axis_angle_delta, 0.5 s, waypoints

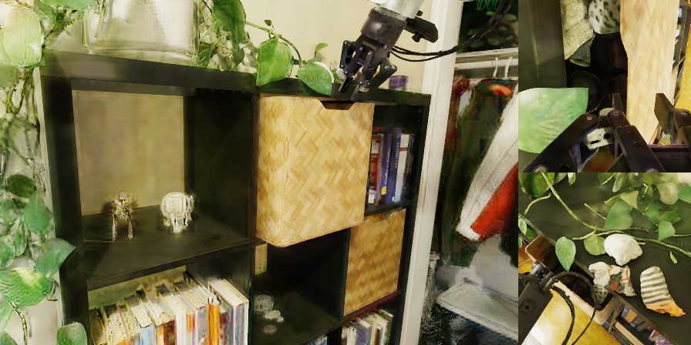R 527 88 -28, 50 -3 -87, -87 4 -50, 36. Camera 81 686 -79, 77 -61 -19, -61 -79 3

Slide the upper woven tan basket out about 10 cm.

position: 0.8 0.6 0.5; rotation: 0.52 -0.23 0.82 1.7; gripper: 3.5
